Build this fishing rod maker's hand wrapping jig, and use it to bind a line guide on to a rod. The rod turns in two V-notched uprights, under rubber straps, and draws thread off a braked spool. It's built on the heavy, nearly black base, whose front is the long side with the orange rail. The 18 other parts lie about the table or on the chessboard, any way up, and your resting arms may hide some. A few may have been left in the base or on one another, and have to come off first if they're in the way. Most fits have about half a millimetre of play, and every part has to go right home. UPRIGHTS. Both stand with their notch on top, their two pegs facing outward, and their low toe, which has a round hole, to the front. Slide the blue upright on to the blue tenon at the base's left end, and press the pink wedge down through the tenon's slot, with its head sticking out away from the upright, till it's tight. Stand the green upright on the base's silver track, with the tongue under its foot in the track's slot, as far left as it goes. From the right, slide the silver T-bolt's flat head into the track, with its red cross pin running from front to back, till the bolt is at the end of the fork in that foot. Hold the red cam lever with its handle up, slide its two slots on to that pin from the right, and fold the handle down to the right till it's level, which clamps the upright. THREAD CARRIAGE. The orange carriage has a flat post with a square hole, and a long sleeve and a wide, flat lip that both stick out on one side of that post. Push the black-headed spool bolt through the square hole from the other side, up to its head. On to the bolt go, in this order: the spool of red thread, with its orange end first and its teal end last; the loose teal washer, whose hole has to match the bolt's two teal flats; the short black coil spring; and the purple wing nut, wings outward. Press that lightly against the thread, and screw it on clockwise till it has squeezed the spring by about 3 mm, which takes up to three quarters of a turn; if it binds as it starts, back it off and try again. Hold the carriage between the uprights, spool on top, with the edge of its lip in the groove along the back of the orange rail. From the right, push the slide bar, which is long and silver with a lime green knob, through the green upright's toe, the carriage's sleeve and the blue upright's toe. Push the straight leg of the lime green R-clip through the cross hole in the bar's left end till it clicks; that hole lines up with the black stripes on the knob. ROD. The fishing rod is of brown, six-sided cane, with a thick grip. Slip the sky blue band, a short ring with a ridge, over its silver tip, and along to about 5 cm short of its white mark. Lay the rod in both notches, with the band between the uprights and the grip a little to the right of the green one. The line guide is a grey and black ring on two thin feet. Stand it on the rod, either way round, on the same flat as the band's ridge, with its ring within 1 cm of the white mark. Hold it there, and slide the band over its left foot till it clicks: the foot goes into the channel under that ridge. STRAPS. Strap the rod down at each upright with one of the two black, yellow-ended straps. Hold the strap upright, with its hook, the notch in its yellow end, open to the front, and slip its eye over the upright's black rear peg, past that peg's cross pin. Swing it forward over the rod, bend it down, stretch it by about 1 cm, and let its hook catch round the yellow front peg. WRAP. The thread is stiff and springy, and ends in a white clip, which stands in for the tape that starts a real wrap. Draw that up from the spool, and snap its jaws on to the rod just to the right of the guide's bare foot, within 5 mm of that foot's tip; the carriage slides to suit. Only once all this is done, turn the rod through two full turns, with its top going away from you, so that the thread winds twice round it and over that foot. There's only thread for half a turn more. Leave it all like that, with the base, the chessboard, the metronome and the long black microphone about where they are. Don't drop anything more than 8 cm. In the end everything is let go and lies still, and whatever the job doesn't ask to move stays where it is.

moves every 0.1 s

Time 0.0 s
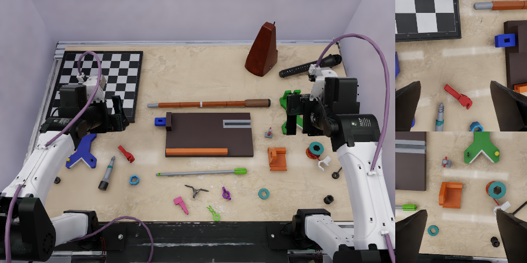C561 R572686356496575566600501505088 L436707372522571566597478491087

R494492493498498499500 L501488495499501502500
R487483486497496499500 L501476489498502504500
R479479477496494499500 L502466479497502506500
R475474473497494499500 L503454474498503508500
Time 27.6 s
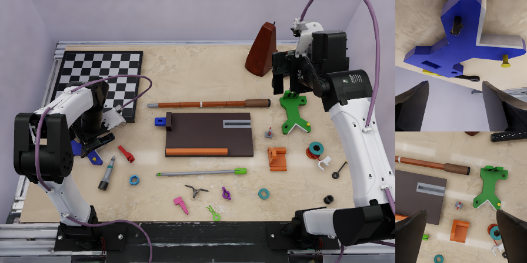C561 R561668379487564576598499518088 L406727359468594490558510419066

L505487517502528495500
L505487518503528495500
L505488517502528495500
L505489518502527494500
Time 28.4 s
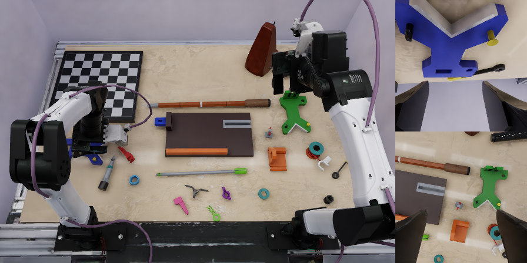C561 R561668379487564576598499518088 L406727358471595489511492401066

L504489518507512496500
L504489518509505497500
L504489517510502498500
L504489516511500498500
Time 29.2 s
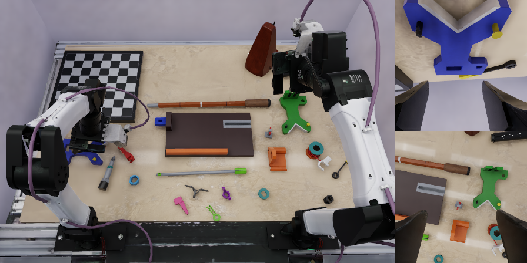C561 R561668379487564576598499518088 L406725361473596496499496400066

L501497507504499499500
L501497506
L500497504
L500497502
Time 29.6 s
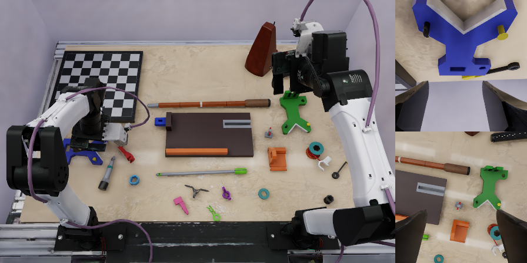C561 R561668379487564576598499518088 L407725362474597498499498400066

L500498502
L500498501
hold
hold
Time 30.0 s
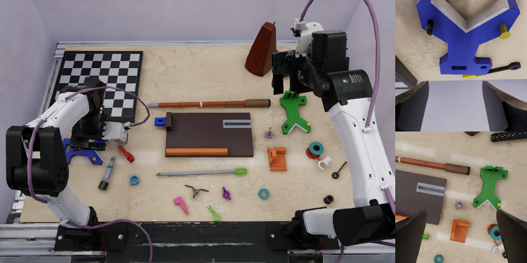C561 R561668379487564576598499518088 L407724363474597499500499400066

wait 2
L499510497500503501500
L499519495500505500500
L499520494500505500500
L498524490498507501500
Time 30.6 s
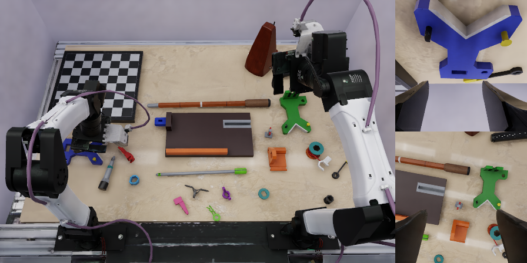C561 R561668379487564576598499518088 L407727362474597501499501400066

L498523492498507501500
L498523492498508501500
L498521493498507501500
L498517494499506501500
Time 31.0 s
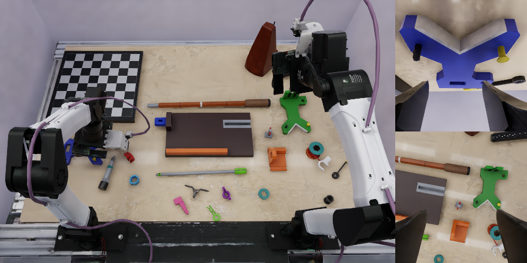C561 R561668379487564576598499518088 L407731361474597503495501400066

L498515495498505501500
L497515495498504501500
L497516494497503501500
L496518492497503501500
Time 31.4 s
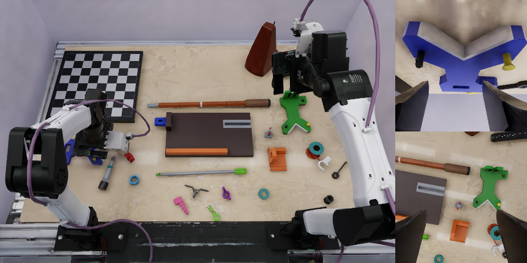C561 R561668379487564576598499518088 L407733362474597505493504400066

L496519491496502501500
L496517491495502501500
L496515491495502501500
L496514490494502501500
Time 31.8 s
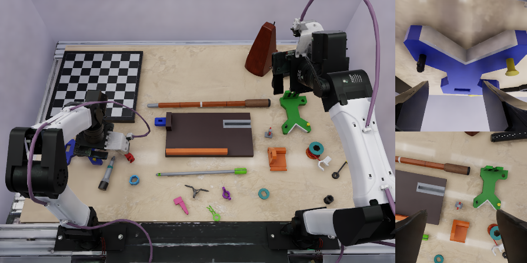C561 R561668379487564576598499518088 L407734363475596507493505400066

L496514489494502501500
L496514488494502501500
L496514488494502501500
L496513489494502501500
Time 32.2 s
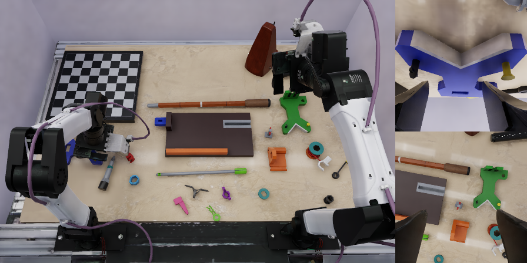C561 R561668379487564576598499518088 L406736361474597505492503400066

L497509493495501501500
L498504497
hold
hold
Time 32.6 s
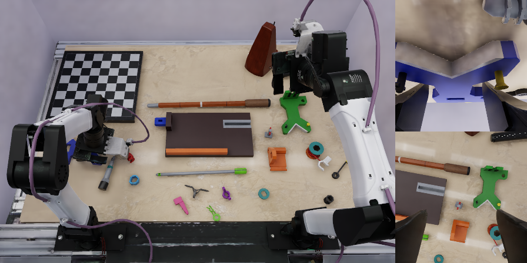C561 R561668379487564576598499518088 L406738360474597502491499400066

hold
L500499500501500500461
L500499500501500500461
L500499500500500500472
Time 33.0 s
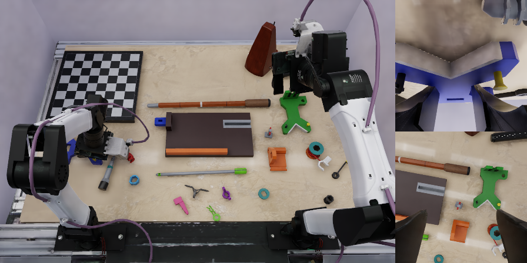C561 R561668379487564576598499518088 L406738360474597502491499400039

L500499500500500500489
L500499500501500500489
L500499500501500500489
L500491500
L500484501
L500476500
L500470501
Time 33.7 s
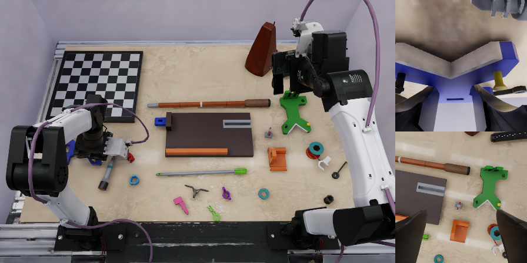C561 R561668379487564576598499518088 L406736359474597501491498400040

L500473504
L500479506
L500486504
L500489504
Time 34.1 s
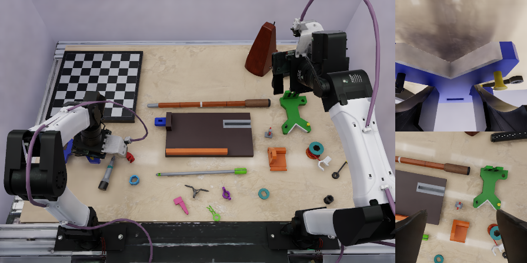C561 R561668379487564576598499518088 L406732359474597501491498400040

L501490505
L501493505
L501496503
hold
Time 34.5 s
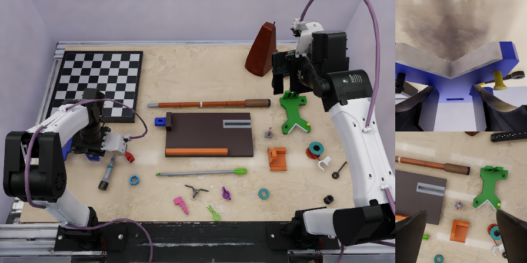C561 R561668379487564576598499518088 L406730360474597502491500400040

hold
hold
L503488502500499494490
L506475503499499489490
L512464505499499482490
